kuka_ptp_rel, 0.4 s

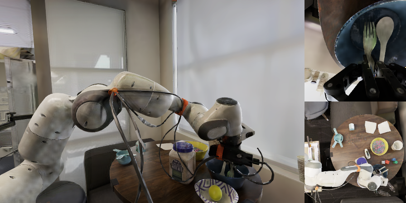R joints -31 30 21 -88 9 136 -46, 766 -138 63, 40 21 -89, -45 89 0, 14. Camera 162 -565 409, 44 90 -7, 90 -44 -2

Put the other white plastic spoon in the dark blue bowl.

PTP_REL {A1 -0.11, A2 -0.10, A3 0.13, A4 -0.27, A5 0.18, A6 0.28, A7 -0.25}
GRIP(28.1)
